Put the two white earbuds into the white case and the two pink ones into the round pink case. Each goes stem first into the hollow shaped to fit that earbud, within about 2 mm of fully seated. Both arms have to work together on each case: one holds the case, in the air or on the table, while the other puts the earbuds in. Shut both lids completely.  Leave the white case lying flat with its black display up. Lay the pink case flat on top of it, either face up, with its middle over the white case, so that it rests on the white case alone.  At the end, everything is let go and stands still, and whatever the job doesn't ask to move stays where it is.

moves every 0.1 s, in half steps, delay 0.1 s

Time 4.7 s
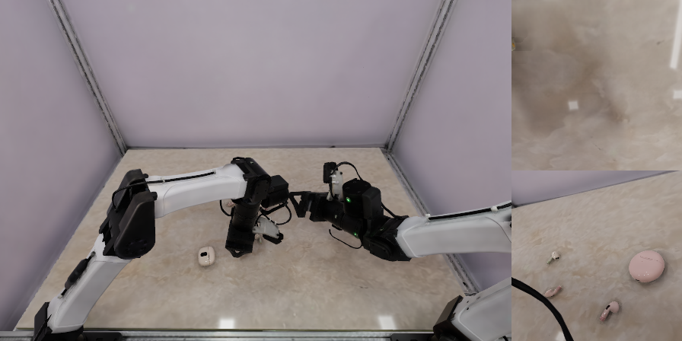C541 R529633368446531578580545538089 L481660348477597500491498400068

R457502452505516517500 L448476498507498490500
R469494465506522521500 L461462509513496482500
R470488467507524523500 L457466510512494484500
R481490478505520519500 L471472515511496487500
R492488488505520517500 L477480515509496487500
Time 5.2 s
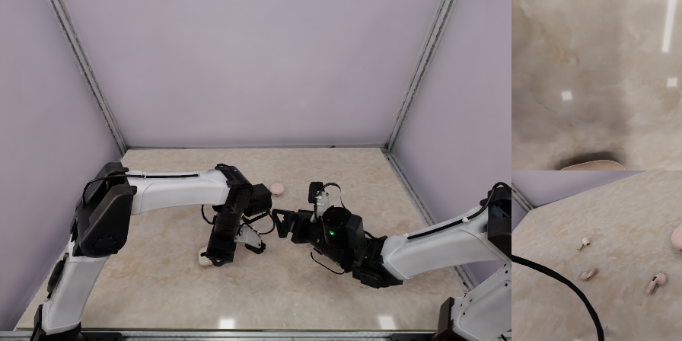C541 R518635357446525581578552536089 L471658344477597500492498400068

R498488492505520517500 L478486510507498490500
R492492488502516516500 L473484508507496490500
R490496486501512512500 L478480510507496490500
R493496491501512510500 L482478511509496489500
R495494495503510510500 L486480510507496490500
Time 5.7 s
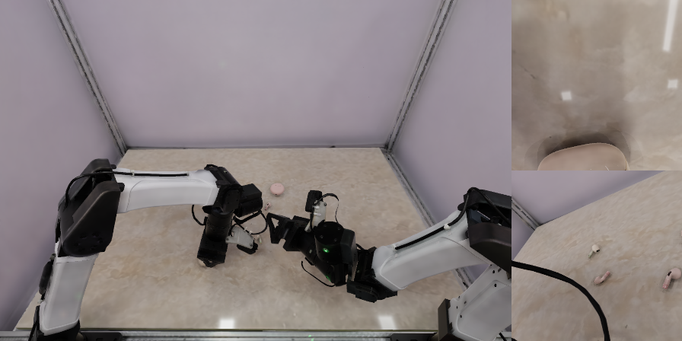C541 R515634354450520585576557532089 L467659344477597501492499400068

R492494494503510510500 L484482509508496491500
R490494493503508510500 L484482509506496492500
R490492493503508510500 L484482509506496492500
R493490498502506508500 L488482510506498492500
R495488504502506506500 L493482510506498492500
